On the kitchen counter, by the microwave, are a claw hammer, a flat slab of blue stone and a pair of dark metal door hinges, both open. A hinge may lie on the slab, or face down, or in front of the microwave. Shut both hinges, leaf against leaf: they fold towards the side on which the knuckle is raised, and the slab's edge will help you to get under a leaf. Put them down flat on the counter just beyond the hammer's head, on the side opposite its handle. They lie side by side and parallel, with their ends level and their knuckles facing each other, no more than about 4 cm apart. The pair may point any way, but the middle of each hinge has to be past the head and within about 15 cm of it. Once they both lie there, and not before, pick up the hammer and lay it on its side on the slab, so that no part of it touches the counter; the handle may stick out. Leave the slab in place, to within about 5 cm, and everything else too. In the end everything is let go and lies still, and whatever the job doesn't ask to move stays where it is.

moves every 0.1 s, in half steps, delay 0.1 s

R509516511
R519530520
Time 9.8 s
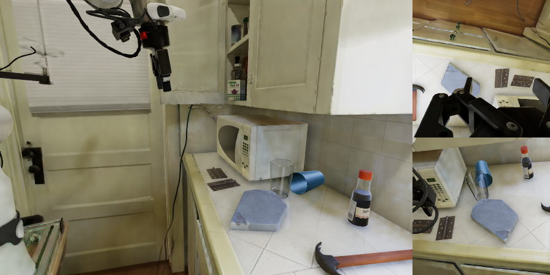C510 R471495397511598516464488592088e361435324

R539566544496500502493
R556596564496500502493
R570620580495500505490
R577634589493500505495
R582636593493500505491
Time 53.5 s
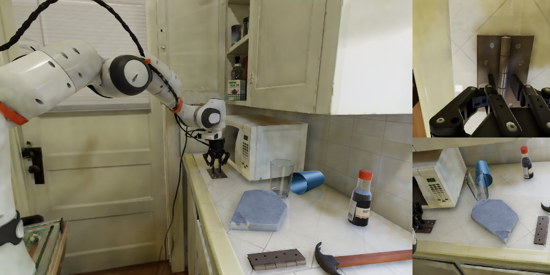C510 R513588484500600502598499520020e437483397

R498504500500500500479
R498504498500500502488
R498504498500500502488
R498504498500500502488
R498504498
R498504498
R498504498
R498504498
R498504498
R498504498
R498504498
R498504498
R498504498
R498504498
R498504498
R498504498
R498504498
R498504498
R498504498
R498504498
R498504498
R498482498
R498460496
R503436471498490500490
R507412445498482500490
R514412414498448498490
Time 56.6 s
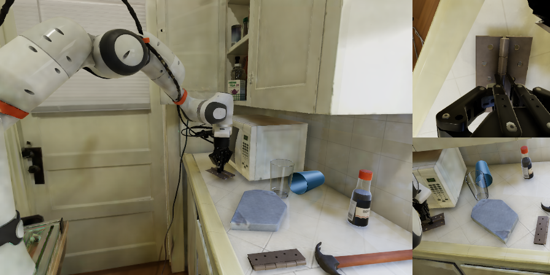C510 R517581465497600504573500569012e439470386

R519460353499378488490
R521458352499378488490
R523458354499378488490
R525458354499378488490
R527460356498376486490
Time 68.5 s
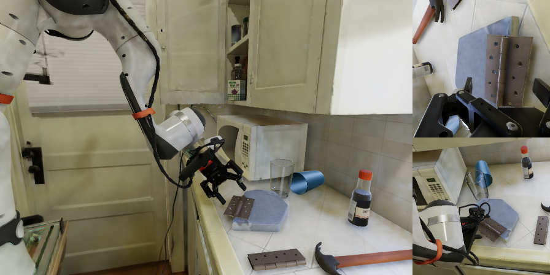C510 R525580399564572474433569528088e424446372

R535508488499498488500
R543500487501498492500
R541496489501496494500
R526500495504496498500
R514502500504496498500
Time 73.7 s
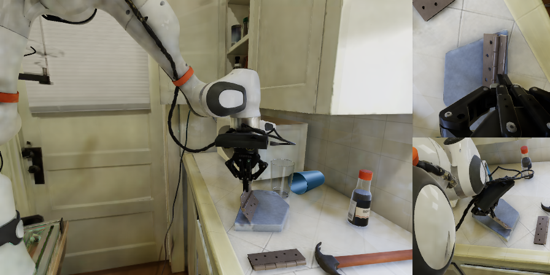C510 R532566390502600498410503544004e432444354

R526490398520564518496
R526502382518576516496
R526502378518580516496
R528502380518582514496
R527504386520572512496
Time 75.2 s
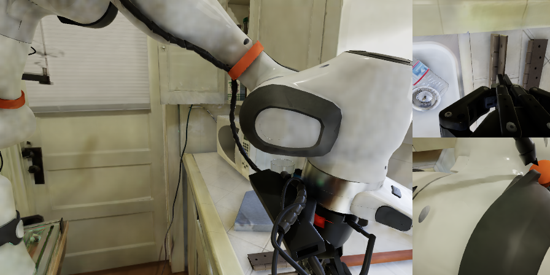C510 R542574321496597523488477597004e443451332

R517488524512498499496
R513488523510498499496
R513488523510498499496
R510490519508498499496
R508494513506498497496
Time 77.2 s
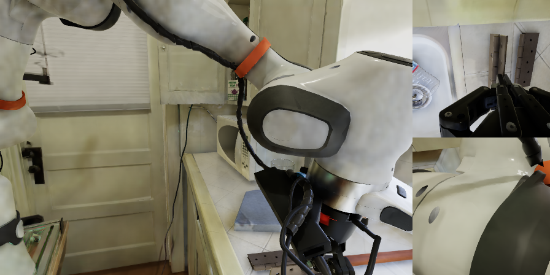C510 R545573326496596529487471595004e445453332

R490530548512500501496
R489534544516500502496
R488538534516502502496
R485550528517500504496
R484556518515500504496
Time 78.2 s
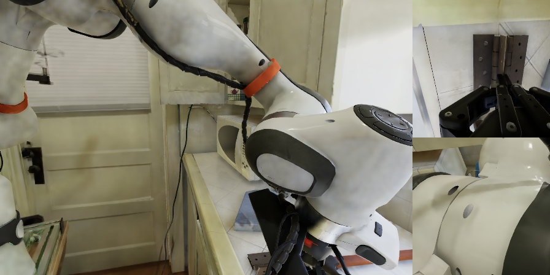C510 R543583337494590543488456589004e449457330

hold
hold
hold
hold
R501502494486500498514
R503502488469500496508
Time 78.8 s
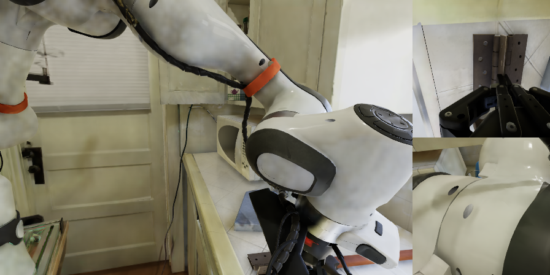C510 R543583337495590543488456589004e449457331

R499506478445500495517
R491508473427500495508
R485506474431500494510
R481504474445500495500
R478508466465502496500
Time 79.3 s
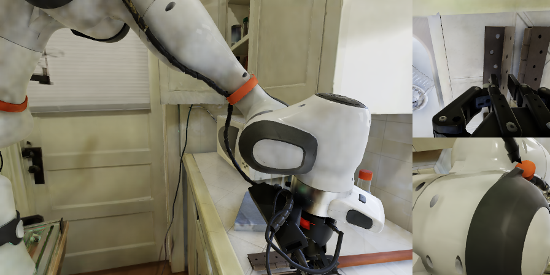C510 R547585335499599515487485598023e449456338

R478514454478502499500
R480520454486502500500
R483524462488500501500
R487522473490500501500
R489518479490498501500
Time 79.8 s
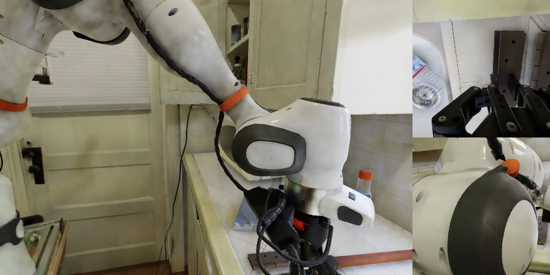C510 R545588331500600506488494599024e448456342

R490510483492498501500
R492506483492498499500
R491484489492498499500
R489464495492498501500
R487450508494498501519
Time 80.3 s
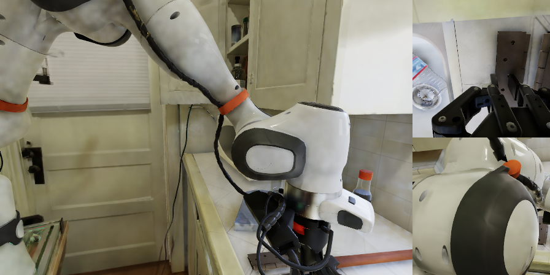C510 R546589330500600505487495599024e449456342

R484440520494500501519
R478452519494500503516
R473468511495500505507
R472484501495500507500
R471492495495502507500
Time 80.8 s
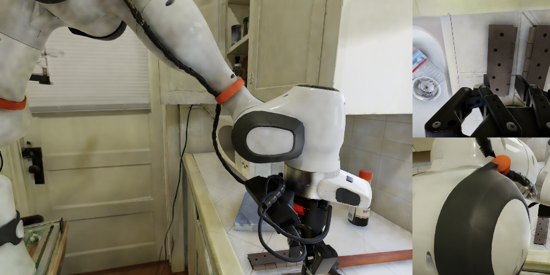C510 R547582333502600504487496599043e446453342

R475494493495502505500
R477492495495500505500
R480492498
R486492502
R492494501
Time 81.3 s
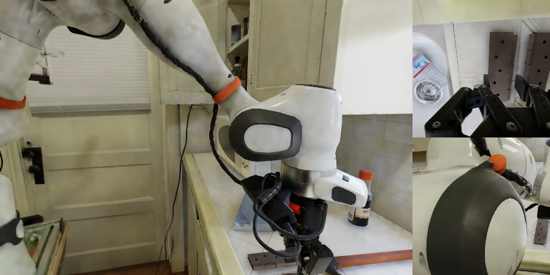C510 R544582332500600502487498599043e445452343

R496496500
R500500498
hold
R502502500
R504502500
R504502500
R504502500
R504502500
R504502500
R504502500
R525494507503500492500
R546484515504502483500
R597476533504502467511
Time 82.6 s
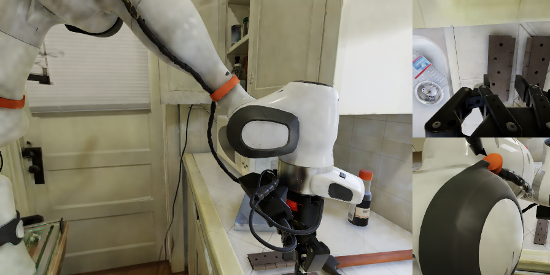C510 R545580332502600501487499599043e444452343

R635472552507502457511
R663482567511504454511
R676498572511504456500
R656514556510504467505
R634522542509504473500
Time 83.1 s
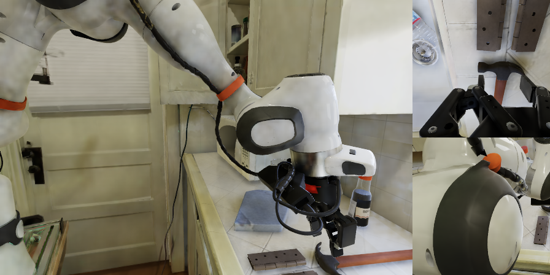C510 R566574341525597504486500599058e447455345

R593522523506504483500
R562516511507504489500
R539510505507504493500
R527506503507504493500
R520504502507504495500
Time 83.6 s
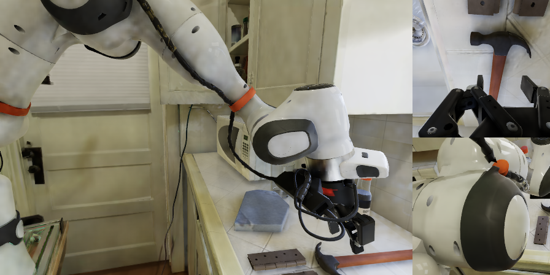C510 R578576345532595504486500599060e453462346

R518506502505504495500
R514508502505502495500
R510508503
R506506501
hold
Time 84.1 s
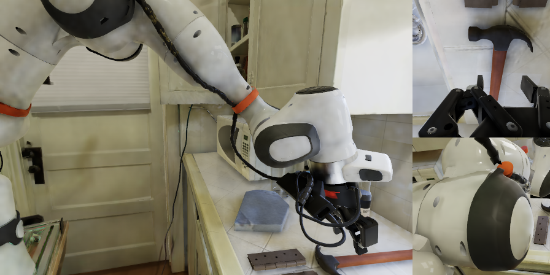C510 R580577345534594506488498599060e454464346

hold
R498496500
R496496500
R496498500
R496498500
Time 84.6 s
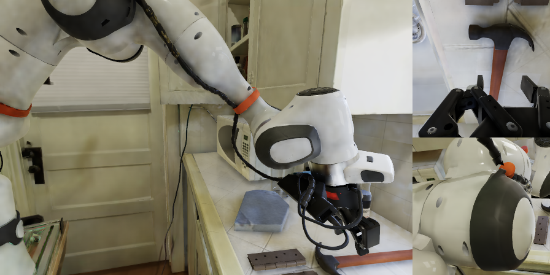C510 R581577345534594507487498599060e455464345

R496498500
R496498500
R496498500
R496498500
R500514502500502496500
R502532502501502492500
R504552502501502490500
R504570502501502490500
R502570498499502492500
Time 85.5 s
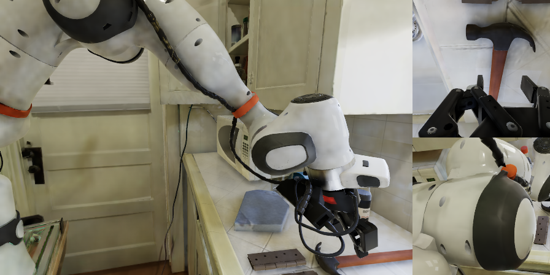C510 R581582346539592507488497599060e456466345

R502564498
R502542498
R504522500
R504508500
R506502499
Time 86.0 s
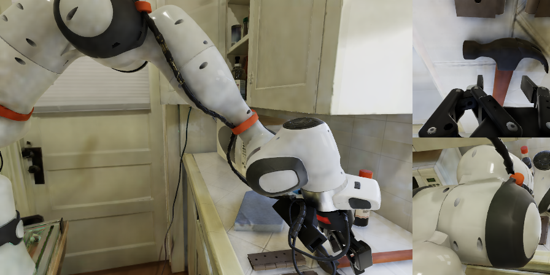C510 R581589346540591506489498599060e458470345

R506502499
R504504500
R504504500500500500460
R504504500500500500460
R504504500500500500460
R504504500500500500460
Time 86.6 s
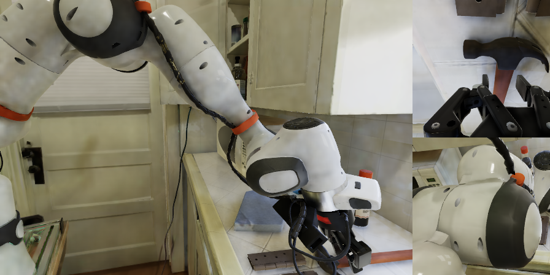C510 R581589346541591506489498599037e459470345

R502504500500500500463
R502502500500500500473
R500502500500500500477
R500502500500500500477
R500502500500500500477
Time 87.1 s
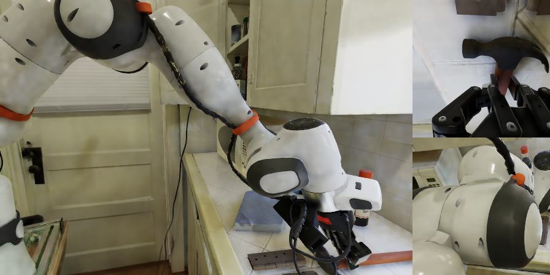C510 R582590346541591506489498599023e458470345

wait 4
R500480500
R498460500
R471430508
R446400517
R401398534
R361408551
R343426571
R337442586
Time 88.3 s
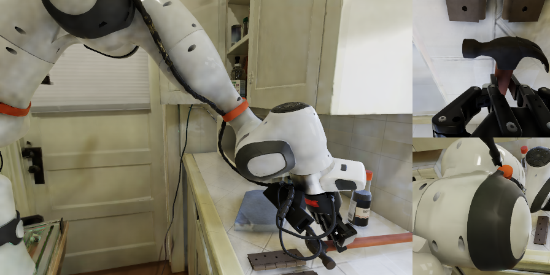C510 R574581351541591507487498599023e452462347

R357452604
R381456615
R408458624
R430462625
R451470613
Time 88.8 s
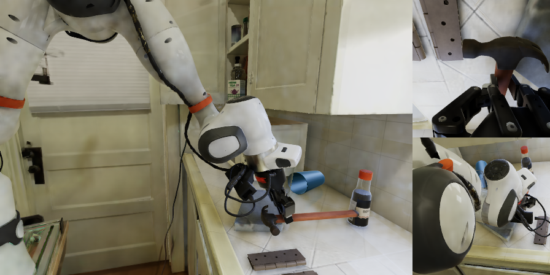C510 R554579375540592508487497599023e441452357

R465480597
R479488573
R490498554
R499494526
R507486509498504496490
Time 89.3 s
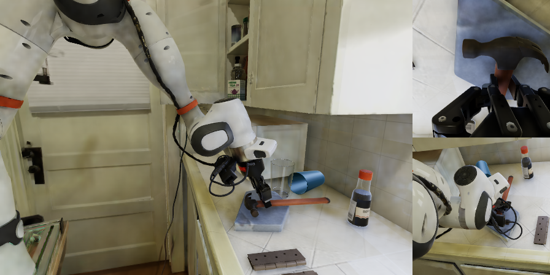C510 R548581395539592508487497599023e437452367

R512478497498504496490
R511474493
R509472495
R506474497
R502476500
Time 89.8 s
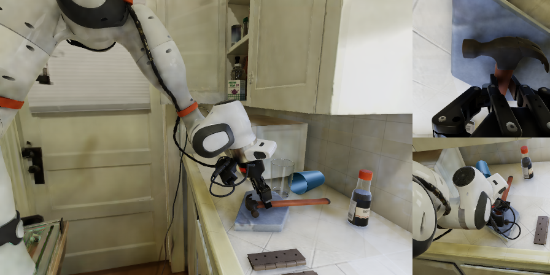C510 R549581394540592507488498599023e437453369

R496482500
R494486501
R492490499
R490496497
R489500495
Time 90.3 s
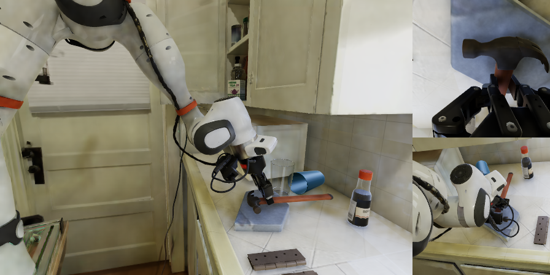C510 R550578395542591506489498599023e436453369

R489502495
R492502497
R496500498
hold
hold
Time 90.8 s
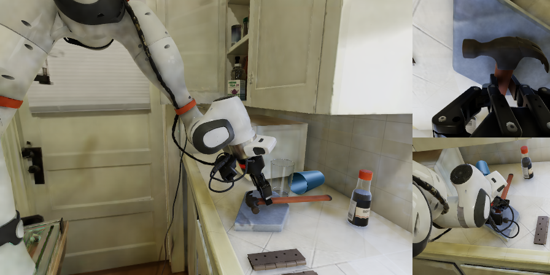C510 R549578394540591506489498599023e436452368

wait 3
R500512500
R500524500
R502530502
R504534503
R509530505
R511524505
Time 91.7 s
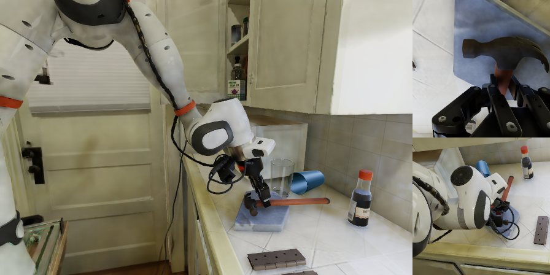C510 R547581394539592505489499599023e436452369

R515516504
R517512504
R517510504503500496531
R517510504503500496531
R516510502502500496531
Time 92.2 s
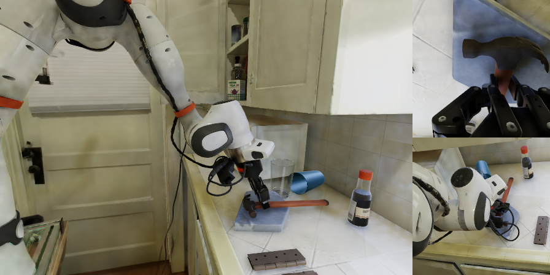C510 R548581394540592506489498599032e437453369

R510514501500500498523
R504516502500500500513
R502516502
R500510502
R500504500
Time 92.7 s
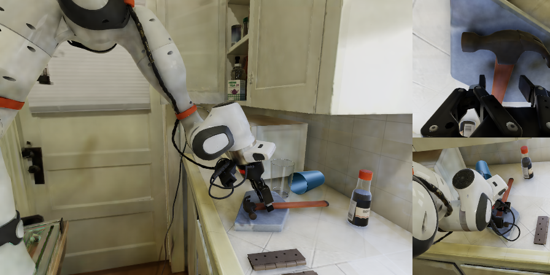C510 R549583394541591506489498599054e438454369

hold
hold
hold
hold
hold
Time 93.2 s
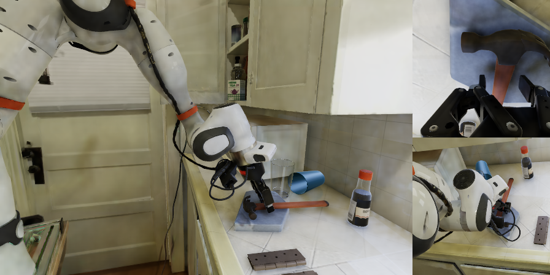C510 R549583394541591506489498599054e438454369

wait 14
R492480499
R486458498
R465418492498500500510
R444390485498500502509
R415374478498500502523
R394370474498502504516
